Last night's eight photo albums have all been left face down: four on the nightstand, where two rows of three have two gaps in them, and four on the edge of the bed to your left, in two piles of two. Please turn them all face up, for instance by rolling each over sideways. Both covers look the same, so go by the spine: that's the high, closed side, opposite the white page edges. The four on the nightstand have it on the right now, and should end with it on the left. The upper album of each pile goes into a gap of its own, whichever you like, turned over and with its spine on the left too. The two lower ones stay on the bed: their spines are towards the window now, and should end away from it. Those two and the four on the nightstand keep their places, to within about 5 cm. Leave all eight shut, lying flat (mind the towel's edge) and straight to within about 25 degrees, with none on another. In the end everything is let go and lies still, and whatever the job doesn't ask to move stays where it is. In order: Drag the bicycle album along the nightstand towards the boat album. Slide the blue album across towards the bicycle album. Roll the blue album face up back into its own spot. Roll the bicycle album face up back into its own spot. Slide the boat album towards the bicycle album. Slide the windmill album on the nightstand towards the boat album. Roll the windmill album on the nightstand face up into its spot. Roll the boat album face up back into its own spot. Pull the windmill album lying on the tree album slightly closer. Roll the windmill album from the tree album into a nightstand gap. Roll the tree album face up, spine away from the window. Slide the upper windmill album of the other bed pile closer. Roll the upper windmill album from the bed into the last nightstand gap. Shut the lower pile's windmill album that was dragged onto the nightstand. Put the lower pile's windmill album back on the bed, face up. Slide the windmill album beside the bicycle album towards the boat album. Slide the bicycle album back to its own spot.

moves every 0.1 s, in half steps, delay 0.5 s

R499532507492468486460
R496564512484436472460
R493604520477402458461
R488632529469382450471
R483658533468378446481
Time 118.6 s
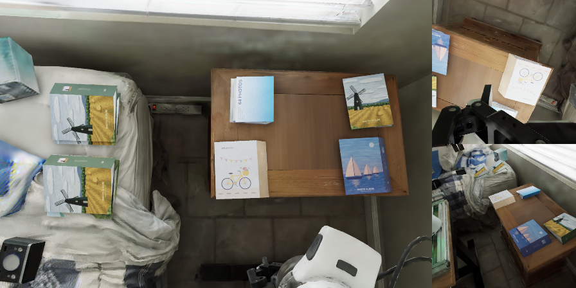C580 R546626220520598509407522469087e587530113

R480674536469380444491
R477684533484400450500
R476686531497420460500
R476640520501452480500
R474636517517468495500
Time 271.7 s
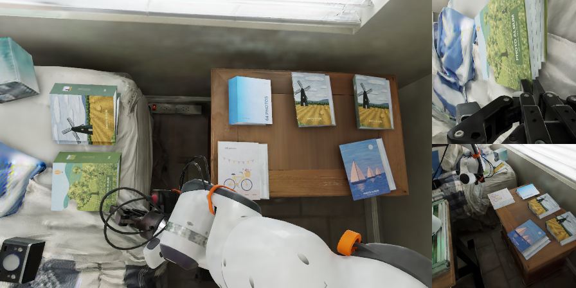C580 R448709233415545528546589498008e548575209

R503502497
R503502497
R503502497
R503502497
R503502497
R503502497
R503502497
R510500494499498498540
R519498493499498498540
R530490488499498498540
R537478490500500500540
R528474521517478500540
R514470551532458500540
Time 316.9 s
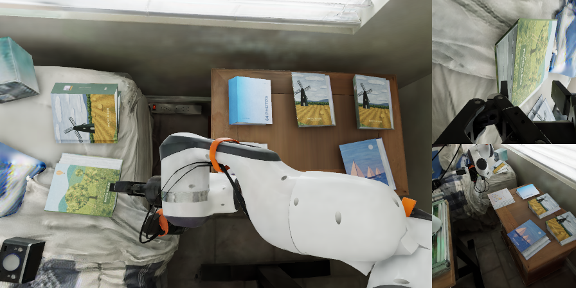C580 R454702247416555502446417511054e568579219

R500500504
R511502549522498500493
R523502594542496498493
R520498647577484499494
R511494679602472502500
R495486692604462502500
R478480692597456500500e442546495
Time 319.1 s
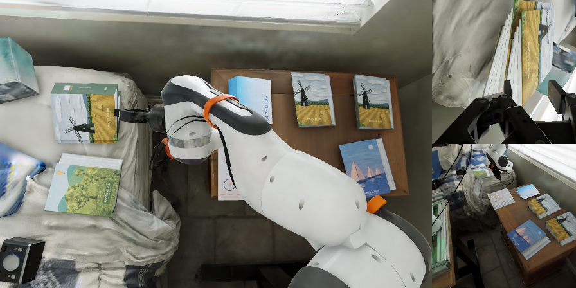C580 R453700301415548521447420472046e557593219

R505500502
R504500500
hold
hold
hold
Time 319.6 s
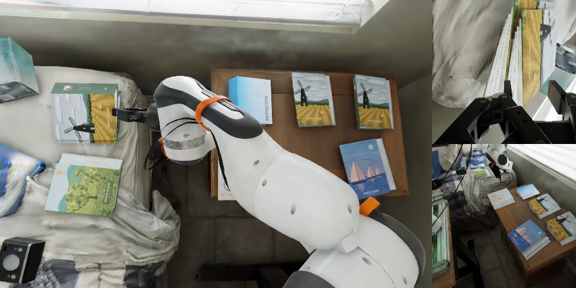C580 R452701301416550522446420474046e555594218

R480504504494498500500
R459510510489496500500
R446516511490496502500
R441522508494496502500
R452520504
R469514504
R485506506
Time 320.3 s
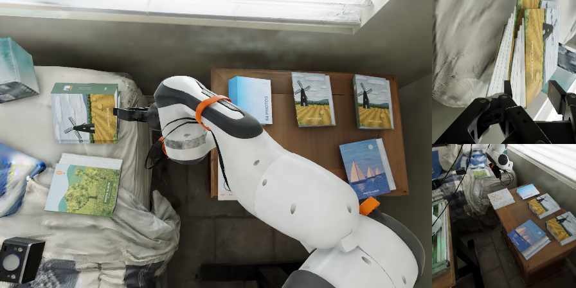C580 R452701302417551520445420475046e554595218

R492500507
R495498504
R494496500
R493498499
R494500496
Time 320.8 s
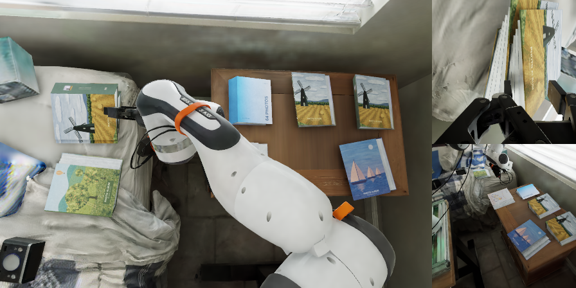C580 R445704302417552519445420477046e549601216

R495502498
R497502497
hold
hold
hold
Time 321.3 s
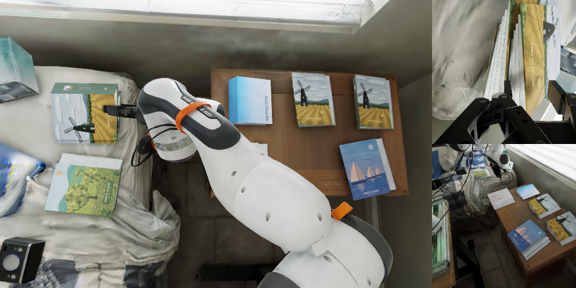C580 R445704303416551518446419477046e549602216

R502502499500500500460
R502500499500500500460
R500500500500500500460
R500498500500500500467
R500496500500500500476
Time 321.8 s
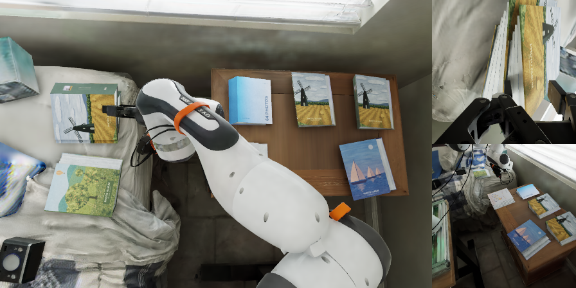C580 R444704303416551518446419476046e549603216

R498496501500500500486
R504502500499502498495
R506506498
R506506498
R506506498
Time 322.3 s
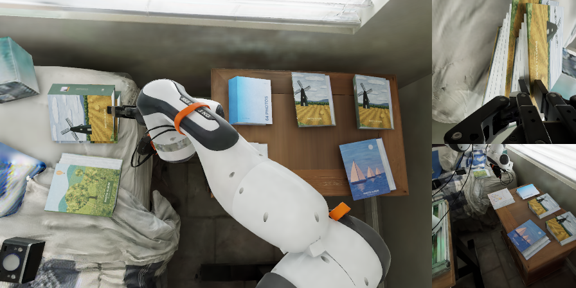C580 R444704303415550517447419476005e549603216

R506506498
R506506498
R506506498
R506506498
R506506498
R506490498
R506474498
R530470499
R554466500
R574466501
R589466501
R568484497
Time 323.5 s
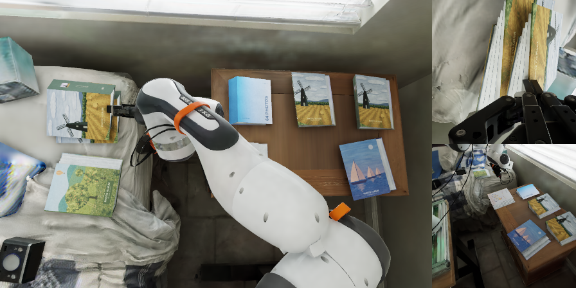C580 R444703303415550517447419477004e549602216

R542502492504496505496
R516502487505496507496
R504502488504496505496
R502500488504496505496
R502500488504496505496
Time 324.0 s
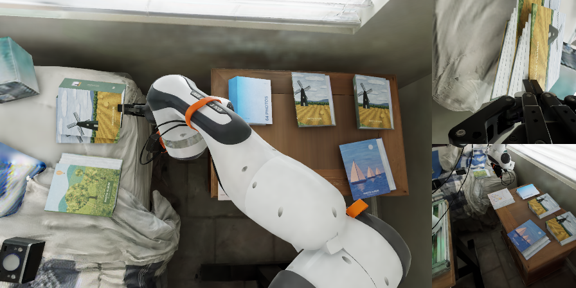C580 R454703305417553519444420479005e553597218

R502500488504496505496
R502500488504496505496
R502500488501496504496
R502500488501496504496
R502500488501496504496
